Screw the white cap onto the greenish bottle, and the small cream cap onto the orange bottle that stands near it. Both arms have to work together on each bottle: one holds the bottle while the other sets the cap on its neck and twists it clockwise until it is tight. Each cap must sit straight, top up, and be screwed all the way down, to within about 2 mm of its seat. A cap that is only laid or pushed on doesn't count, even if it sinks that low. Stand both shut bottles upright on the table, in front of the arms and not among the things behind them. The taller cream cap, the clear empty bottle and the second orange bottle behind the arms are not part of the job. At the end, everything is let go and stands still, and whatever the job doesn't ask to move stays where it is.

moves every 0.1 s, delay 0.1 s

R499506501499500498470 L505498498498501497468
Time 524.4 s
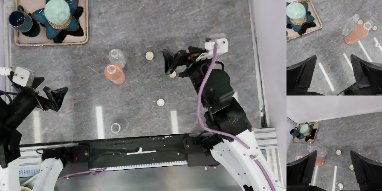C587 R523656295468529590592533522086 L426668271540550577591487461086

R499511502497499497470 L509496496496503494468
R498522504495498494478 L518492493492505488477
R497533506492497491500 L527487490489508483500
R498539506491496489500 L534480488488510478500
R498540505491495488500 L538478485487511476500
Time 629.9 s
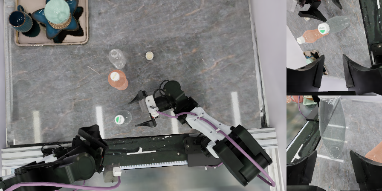C587 R487703243407516468468501595086 L461667229546584529471545416045

R512501499501502495500
R505502499
R502497501503499501500
R500492503505499503500
R499491503505499504500
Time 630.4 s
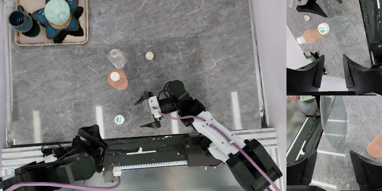C587 R491706242407523470472508596086 L461667229546584529471545416045

R498490503506499504500
R498490503506498504500
R498490503506498504500
R498489503506498504500
R498489503506498505500
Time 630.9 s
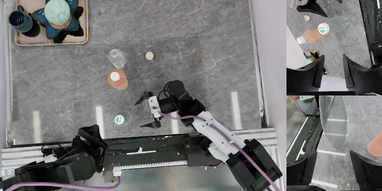C587 R491707242407523471472509596086 L461667229546584529471545416045

R497488504506498505500
R497488504507498505500
R497488504507498505500
R497488504507498505500
R497488504506498505500
R497488504506498505500
R497488504506498505500
R497488504506498505500
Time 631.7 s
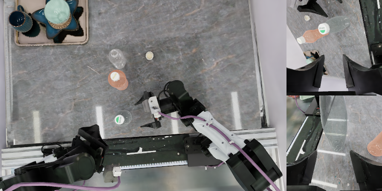C587 R491707242407524471472508596086 L461666229546584529471545416045

R497488504505498505500
R497488503505499505500
R497488503505499505500
R497488503505498505500
R497488503505498505500
R497488503505498505500
R497488503505498505500
R497488503505498505500
R497488503505498505500
R497488503505498504500
R497489502504498504500
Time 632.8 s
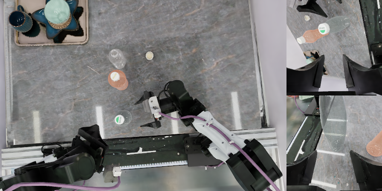C587 R491706242407523471472506596086 L461666229546584529471545416045

R498490501504498504500
R498490501503499503500
R498490501503499503500
R498491500502499503500
R498492500502499503500
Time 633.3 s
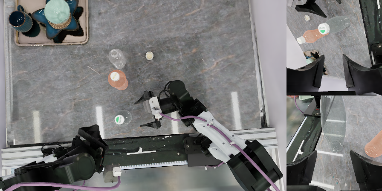C587 R491705242407523471472504596086 L461666229546584529471545416045

done
